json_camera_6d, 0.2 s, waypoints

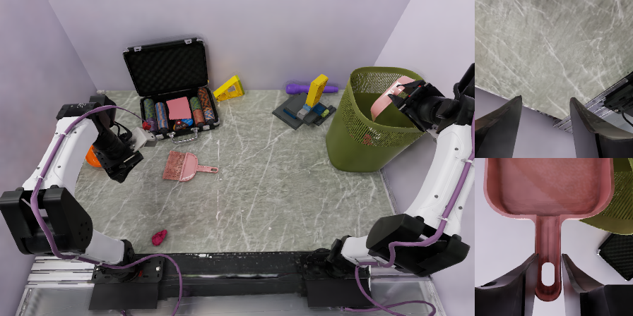R 411 -164 667, 5 -35 94, -63 72 30, 26. L -352 42 781, 7 46 89, 61 68 -40, 52. Camera 858, 2 -52 -86
{"right": {"position": [0.411, -0.164, 0.667], "rotation": [0.773, 0.607, 0.183, -0.632, 0.716, 0.297], "gripper": 0.026}, "left": {"position": [-0.352, 0.042, 0.781], "rotation": [0.787, -0.571, 0.236, 0.614, 0.681, -0.399], "gripper": 0.052}}

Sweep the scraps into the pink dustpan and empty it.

{"right": {"position": [0.411, -0.164, 0.668], "rotation": [0.773, 0.607, 0.183, -0.632, 0.716, 0.297], "gripper": 0.000}, "left": {"position": [-0.369, 0.050, 0.769], "rotation": [0.760, -0.609, 0.229, 0.645, 0.661, -0.384], "gripper": 0.052}}
